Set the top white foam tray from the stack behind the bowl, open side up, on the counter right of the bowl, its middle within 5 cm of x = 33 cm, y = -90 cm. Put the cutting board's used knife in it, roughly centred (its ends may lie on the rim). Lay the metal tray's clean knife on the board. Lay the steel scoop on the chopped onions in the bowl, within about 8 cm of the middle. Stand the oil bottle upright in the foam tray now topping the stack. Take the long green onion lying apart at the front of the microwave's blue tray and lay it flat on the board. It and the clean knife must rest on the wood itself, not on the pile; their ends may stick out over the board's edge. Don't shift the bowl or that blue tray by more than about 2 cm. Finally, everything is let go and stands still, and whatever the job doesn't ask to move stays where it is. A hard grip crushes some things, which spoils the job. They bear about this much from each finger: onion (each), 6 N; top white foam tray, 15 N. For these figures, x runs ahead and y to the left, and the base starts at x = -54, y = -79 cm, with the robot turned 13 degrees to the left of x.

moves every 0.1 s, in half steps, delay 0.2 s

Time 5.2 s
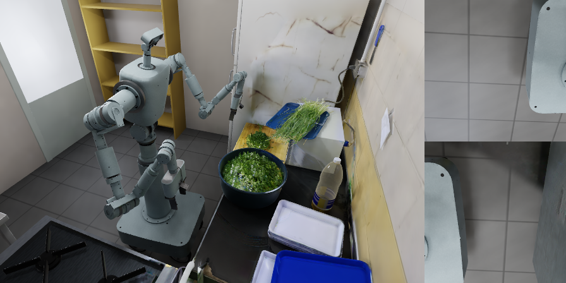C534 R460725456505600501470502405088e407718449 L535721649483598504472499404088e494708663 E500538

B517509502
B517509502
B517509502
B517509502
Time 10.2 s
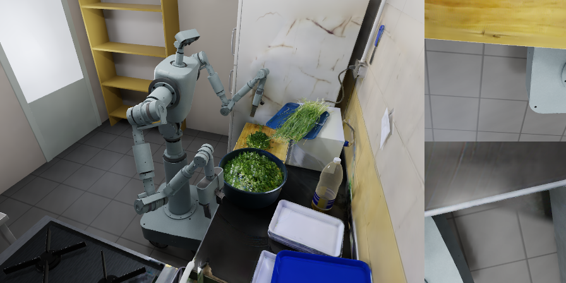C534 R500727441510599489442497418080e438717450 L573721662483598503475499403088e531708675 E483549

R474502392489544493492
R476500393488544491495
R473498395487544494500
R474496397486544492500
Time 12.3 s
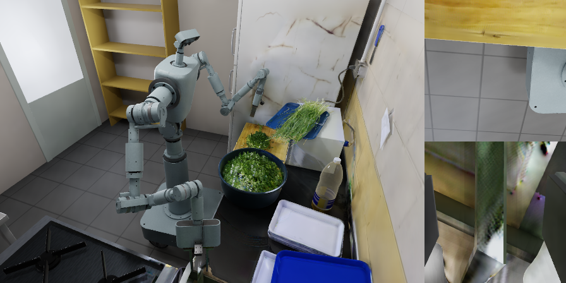C534 R487733377502592460400500496046e424712443 L573721662483598503475499403088e531708675 E483549

R499558487507502500500
R499546494
R499536498
R500528500
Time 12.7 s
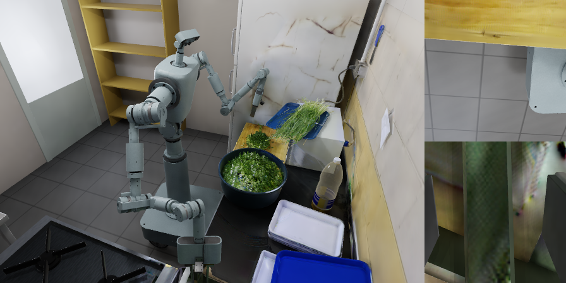C534 R487746373500594465400500499046e424713444 L573721662483598503475499403088e531708675 E483549

R500514500500500500460
R499504503500500500460
R500500500500500500471
R500502500500500500477
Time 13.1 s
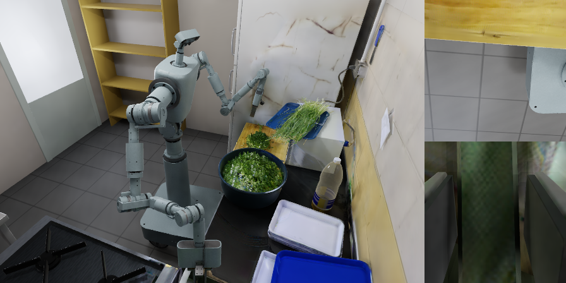C534 R487751372501594466400500498027e423714446 L573721662483598503475499403088e531708675 E483549

R500502500500500500478
R500500500500500500478
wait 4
R500482500
R501462502
R505444509501498502490
R511428510501496502490
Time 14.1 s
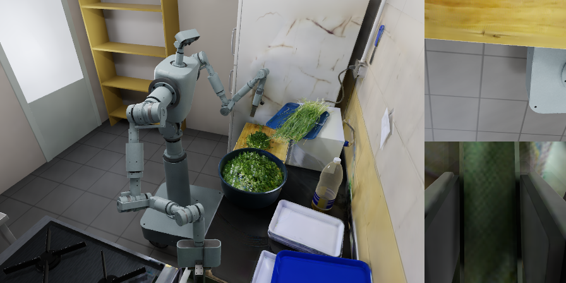C534 R487750373500594466400499498024e424714446 L573721662483598503475499403088e531708675 E483549

R534432538505486504490
R555440565508474505490
R567450581510468506490
R568460588510468506490
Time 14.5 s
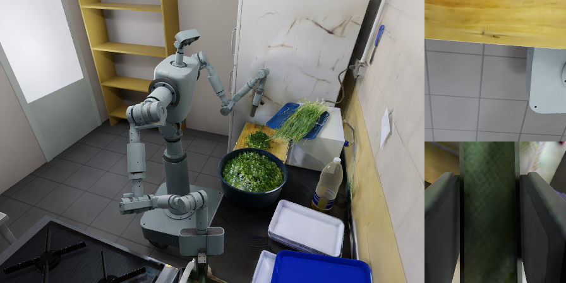C534 R491736379500595469400497492024e430711441 L573721662483598503475499403088e531708675 E483549

R569466589509466504490
R569468589510466501490
R568470595510466501490
R566470596509466499490
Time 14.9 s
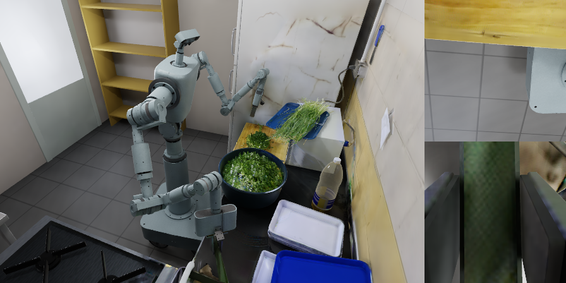C534 R504728398502597477406495467024e441709440 L573721662483598503475499403088e531708675 E483549

R565470599508468498490
R563472600510468497490
R562472601509468495490
R560472602506468494490
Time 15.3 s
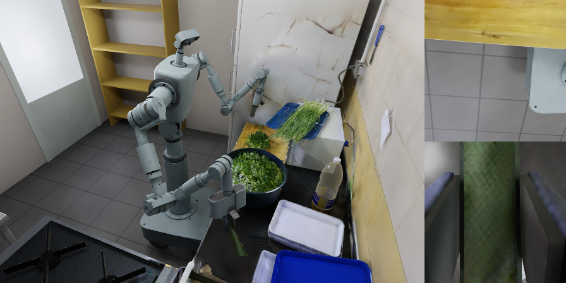C534 R518722418507599486416498445024e454709443 L573721662483598503475499403088e531708675 E483549

R558474605506468494490
R556474606505470492490
R555476609504472491490
R553478610502472492490
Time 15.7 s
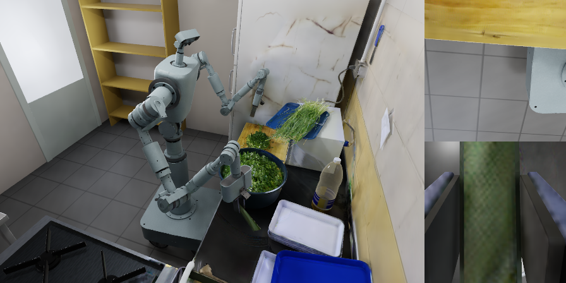C534 R530717440514599493431504428024e466708450 L573721662483598503475499403088e531708675 E483549

R550480612500472493490
R548480613499474494490
R546482617496476493490
R542484619496478493490
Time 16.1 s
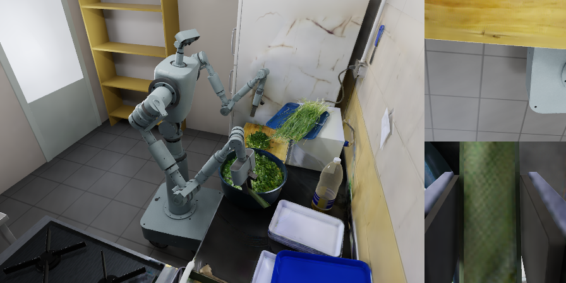C534 R539713460519598497445509417024e475708460 L573721662483598503475499403088e531708675 E483549

R539490621494480494490
R537494622491480496490
R536502623489482497490
R533508622489484497490
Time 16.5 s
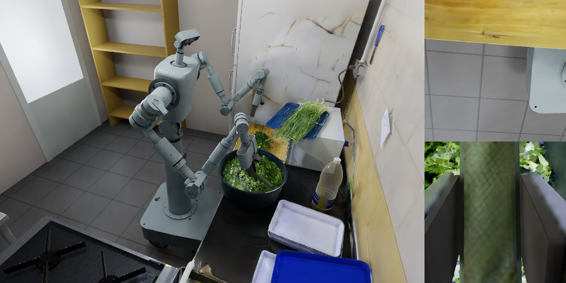C534 R549710488525597497462507408024e485707474 L573721662483598503475499403088e531708675 E483549

R524528600492486498490e501510572
R519546575494490497490e482520560
R507552543
R501550518
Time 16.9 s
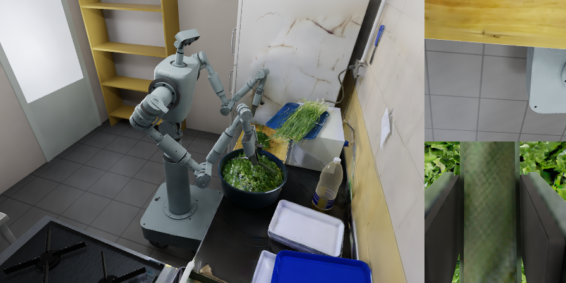C534 R556713511528596493472501404024e488707488 L573721662483598503475499403088e531708675 E483549

R500540504
R498530501
R497516499498500501518
R497506499498498501518
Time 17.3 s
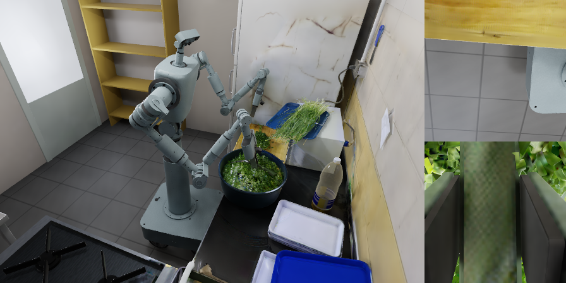C534 R557722515528596493473501404024e483711491 L573721662483598503475499403088e531708675 E483549

R500502500500498500512
hold
hold
hold
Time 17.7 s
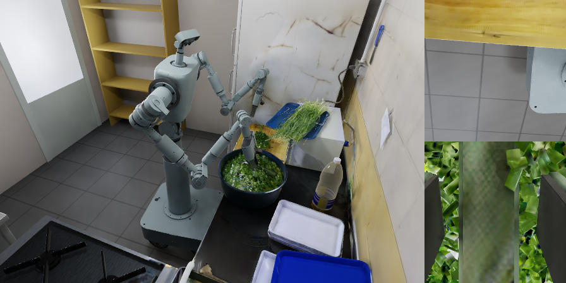C534 R557724515528596492473500404041e482711491 L573721662483598503475499403088e531708675 E483549

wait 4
R494482501
R489466502
R491446493500502500500
R493432483500504500500
R511438447500508496500
R527452417500510493500e521480469
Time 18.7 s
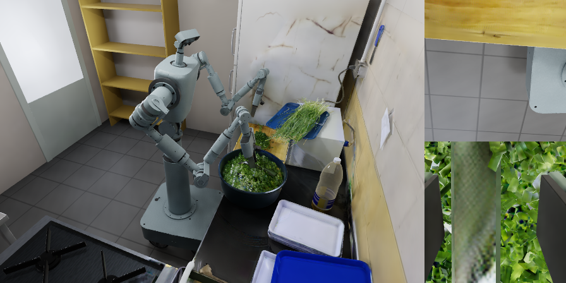C534 R554717513527596491472499404041e486709490 L573721662483598503475499403088e531708675 E483549

R536466395501512495484e513484460
R537474390500514496484
R540476383497514495493
R541476385497514495500
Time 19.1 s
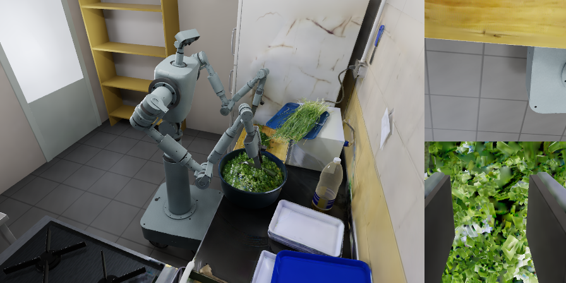C534 R560707497530595490466501406029e491704484 L573721663483598503475499403088e531708675 E483549

R540478383498514497500
R539480384498512497500e509478460
R533490402498510497500e504486475
R527500419498508497500
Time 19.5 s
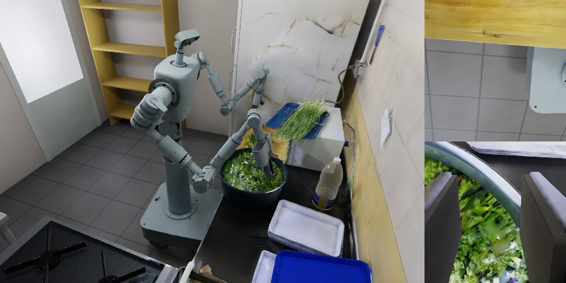C534 R569703472532594485457500410026e493699472 L573721663483598503475499403088e531708675 E483549

R520506439
R514506452500504500500
R509508467
R506510475
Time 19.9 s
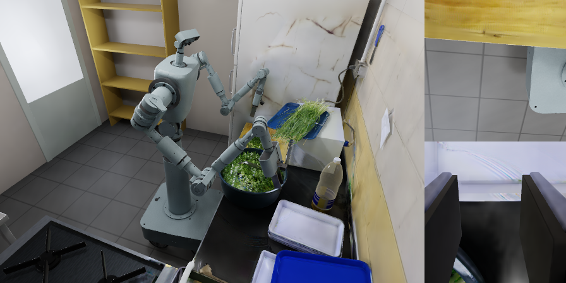C534 R574703457533593482453500412026e493697467 L573721663483598503475499403088e531708675 E483549

R504506486e498504508
R500502496e500504512
hold
hold
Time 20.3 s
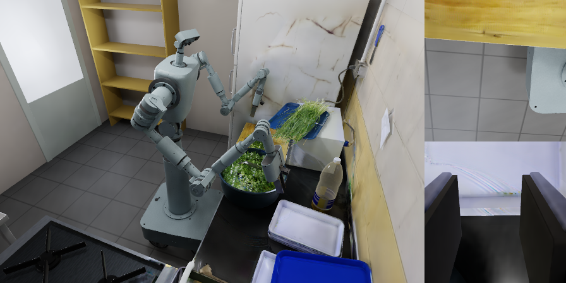C534 R575703452533593482452500412026e493697466 L573721662483598503475499403088e531708675 E483549

hold
R505508488503500498500
R505516474506500499500
R508532451511498503500
R513542435515498503500
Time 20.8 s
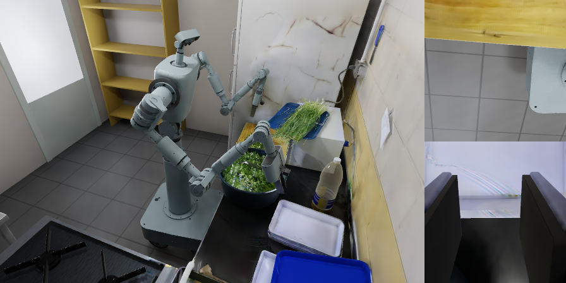C534 R576704451534593484453502412026e492697466 L573721663483598503475499403088e531708675 E483549

R512554418519500500500
R513564409522498501500
R511570408522498501500
R511568412520500502500
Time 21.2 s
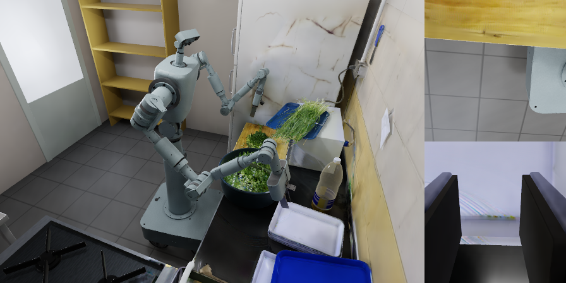C534 R579714437533594496454512412025e490697460 L573721663483598503475499403088e531708675 E483549

R511562428515500503500e502480471
R511552445514500501500
R508542463510500501500
R507536477507500500500
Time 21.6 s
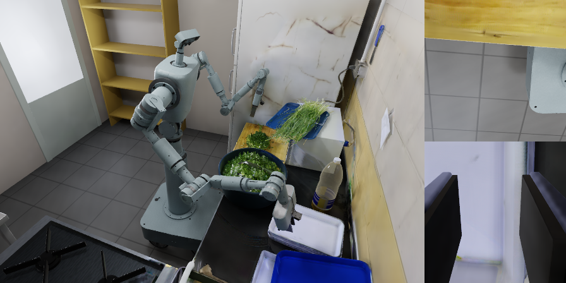C534 R581727421532595507455521413025e488694452 L573721663483598503475499403088e531708675 E483549

R506528487
R506524494
R503512498
hold
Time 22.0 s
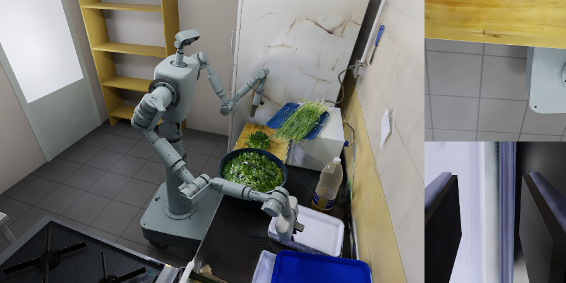C534 R583736415532594512455526415025e489691450 L573721663483598503475499403088e531708675 E483549

hold
hold
R505516504
R510530506
R510532506
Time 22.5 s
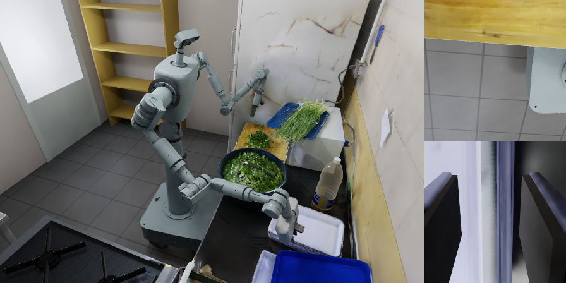C534 R584737415532594512455526415025e489691450 L573721663483598503475499403088e531708675 E483549

R509530507
R508524505
R506518503
R504508502
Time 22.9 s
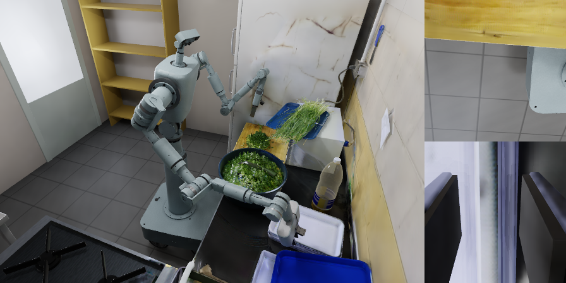C534 R586742416532594512455527415025e489692451 L573721663483598503475499403088e531708675 E483549

hold
R500500500500498500483
R500500500500498500483
R500500500500500500495
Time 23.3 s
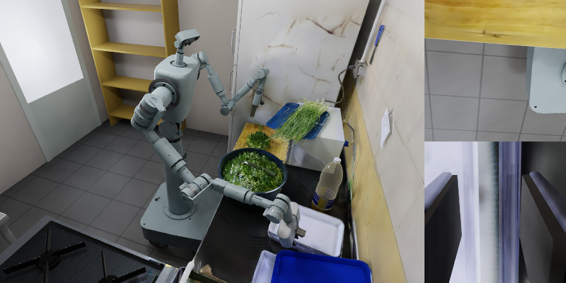C534 R587744416532594513455527415020e489692451 L573721663483598503475499403088e531708675 E483549

hold
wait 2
R499480498
R499462498
R499442494
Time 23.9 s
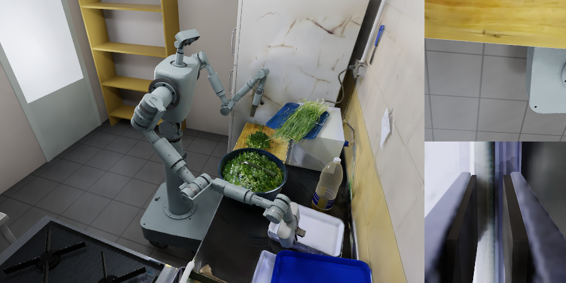C534 R587745416532594513455527415010e489692451 L573721663483598503475499403088e531708675 E483549

R498430492
R498440489
R498454492
R497468495
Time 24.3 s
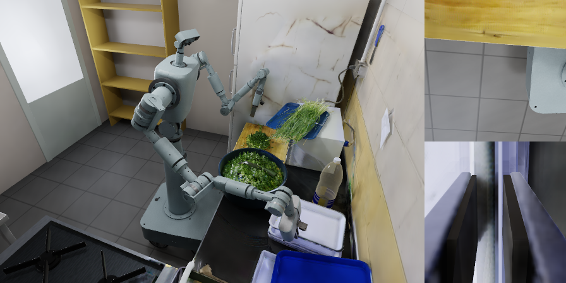C534 R586733416532594513456527414010e491689450 L573721663483598503475499403088e531708675 E483549

R499476494
R500488496
R501496497
hold
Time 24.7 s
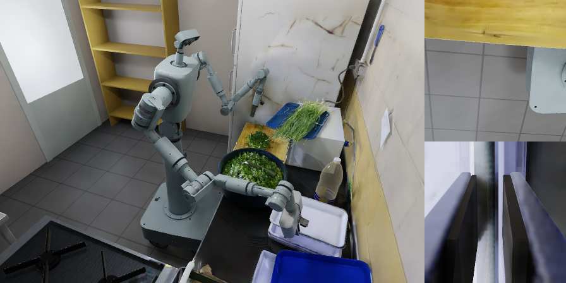C534 R585727415532594513456527414010e492686448 L573721663483598503475499403088e531708675 E483549

hold
R491484493500498500500
R484470484498496501500
R461454469497494499500
R439446464497492499500
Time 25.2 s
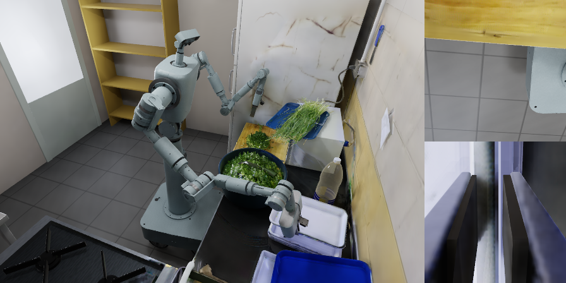C534 R584725414531594513456527414010e492686447 L573721663483598503475499403088e531708675 E483549

R417458461497490499500
R403472464499490498500
R392490470499494498500
R389502477498494501500
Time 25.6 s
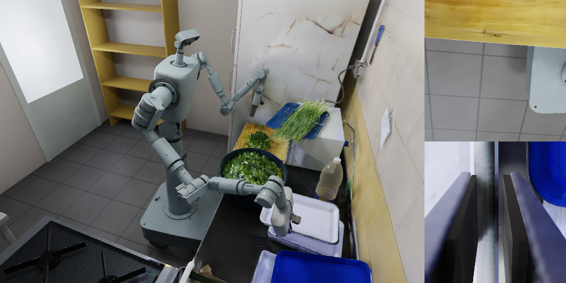C534 R571715407531594514463525411010e486687441 L573721663483598503475499403088e531708675 E483549

R387514485
R390518490500496500500
R389526496
R389530500500498500500
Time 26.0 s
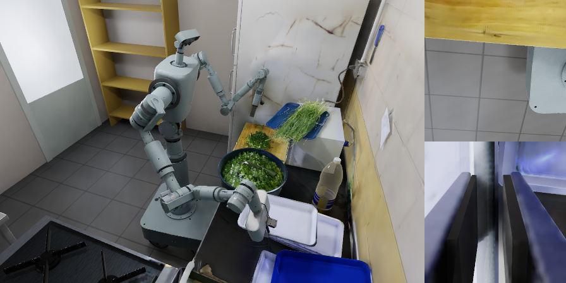C534 R548715404530594515467525409010e471695436 L573721663483598503475499403088e531708675 E483549

R391538504
R393542507501498502500
R396550512
R397554514
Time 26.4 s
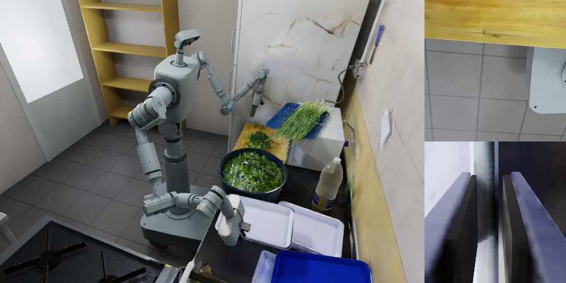C534 R525721404531594516469526408010e453704437 L573721663483598503475499403088e531708675 E483549

R406566518501500502500
R415576522
R440584521502500503500
R462588518
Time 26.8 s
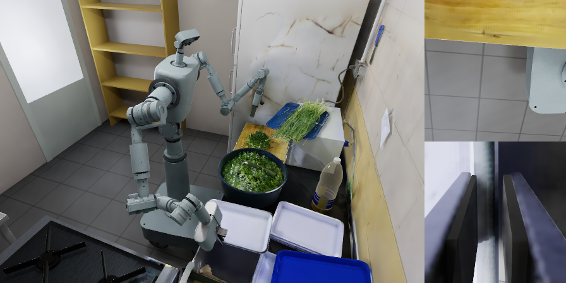C534 R505733407530594516469526408010e434712443 L573721663483598503475499403088e531708675 E483549

R482574513
R491558508
R498540504
R498530504
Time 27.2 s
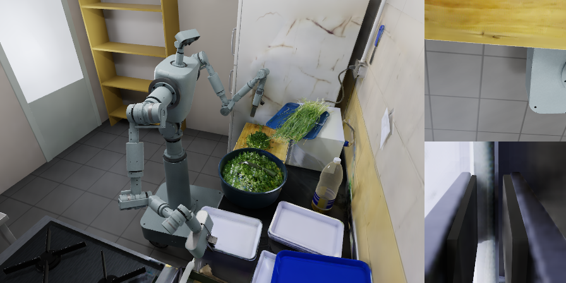C534 R498749410529594516469526408010e423717452 L573721662483598503475499403088e531708675 E483549

R499516503502500499521
R498506501502500499521
R500500500500500500507
hold
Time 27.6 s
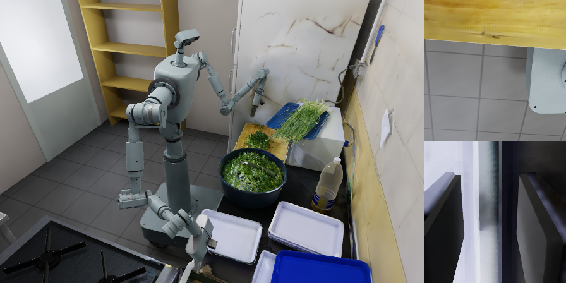C534 R498753410529594517469526409027e422718454 L573721662483598503475499403088e531708675 E483549

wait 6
R494482497
R489464493
R482436497499494494500
R474412504496488486500
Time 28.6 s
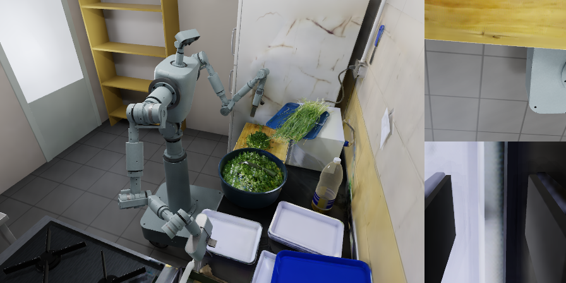C534 R496752410529594518469527409031e421718454 L573721662483598503475499403088e531708675 E483549

R472404516490478476540
R472404531489470469540
R474408543488468468540
R479410547485466467520
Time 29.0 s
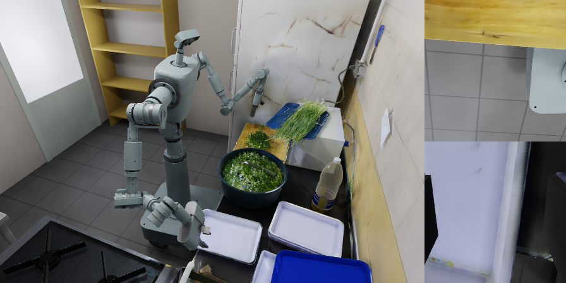C534 R492733413539590518485526405057e418716451 L573721662483598503475499403088e531708675 E483549

R485412558484466470506
R490412562486468473500
R502414571489468481500
R513414578490470487500
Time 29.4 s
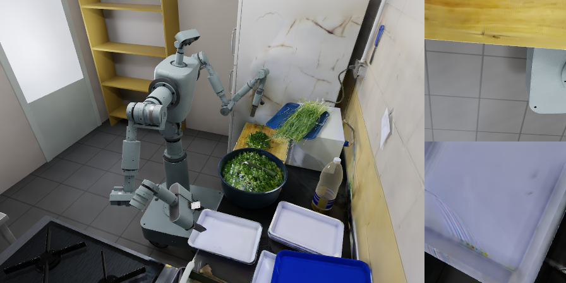C534 R488714424554581522515516402088e415716452 L573721662483598503475499403088e531708675 E483549

R530420587494472497500
R538428591498476504500
R548442597499478510500e598464442
R556452599501482513500e611460453
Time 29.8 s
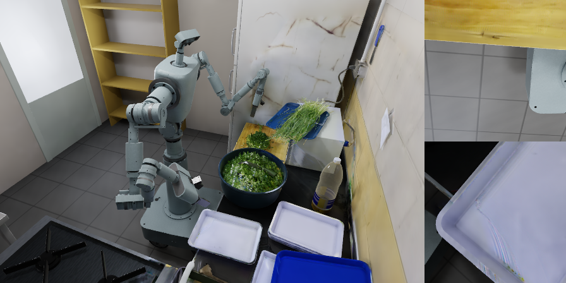C534 R491697442553579530536511407088e426713446 L573721662483598503475499403088e531708675 E483549

R559466604501486518500
R563476607501488518500
R567488609499492517500
R568496611498494515500
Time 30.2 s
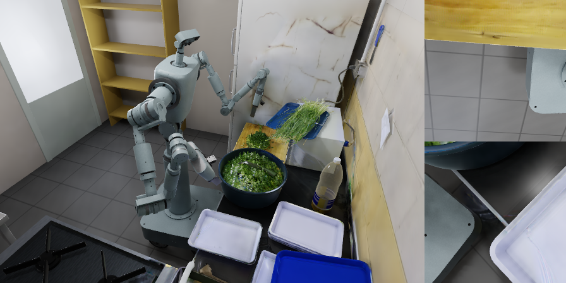C534 R502689464540584537544517412088e449706439 L573721662483598503475499403088e531708675 E483549

R566506612495496515500
R564514611495500515500
R560520613494504513500
R558524614491504512500
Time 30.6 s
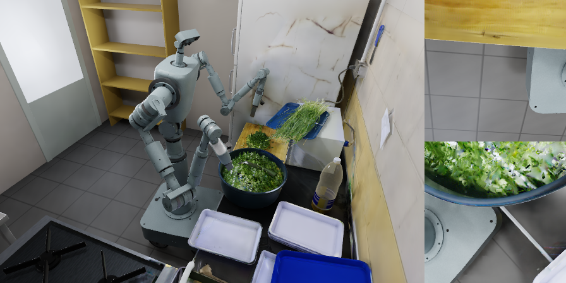C534 R516689487528589536544521413088e473703449 L573721662483598503475499403088e531708675 E483549

R554530615490508511500
R548532613489510509500
R540534615488514507500
R537536618487516505500e534504608
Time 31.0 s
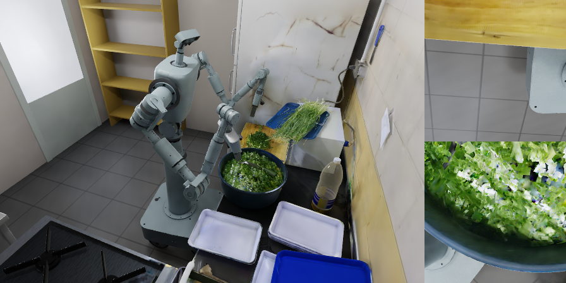C534 R528695510522593528536519409088e487702465 L573721662483598503475499403088e531708675 E483549

R532538616486518504500e523506614
R527538616487520501500
R523540617486522499500
R517540615485524498500
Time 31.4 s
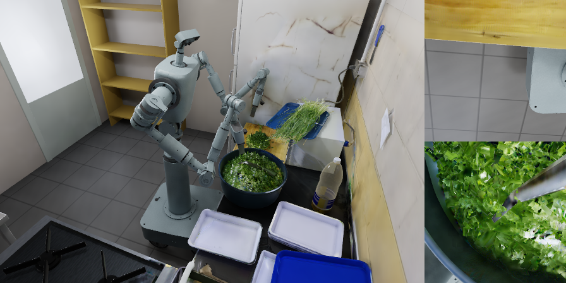C534 R536703534522596516522511403088e493702486 L573721662483598503475499403088e531708675 E483549

R512540614485526495500e490502613
R509540613486528492500e480502616
R500536607488526491500
R498532592488522491500
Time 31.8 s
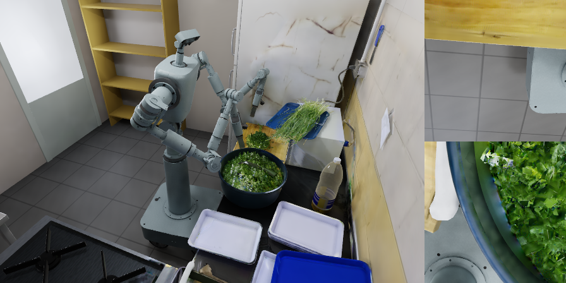C534 R541711557527596500502500400088e494701506 L573721662483598503475499403088e531708675 E483549

R499524568491516493500
R497516550494512494500
R498512536494510494500
R497510530495508496500
